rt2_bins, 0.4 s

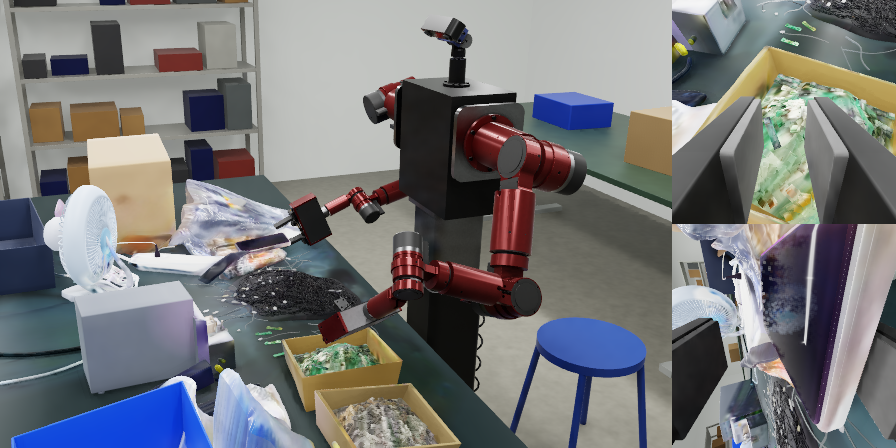R 363 -421 56, 93 1 -38, -38 0 -93, 61. L 480 392 140, 26 -72 -64, -94 -34 0, 21. Camera 945 1676 884, -32 -88 -34, -94 34 0

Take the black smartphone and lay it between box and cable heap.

0 128 128 141 128 127 128 255 128 128 128 128 128 128 188
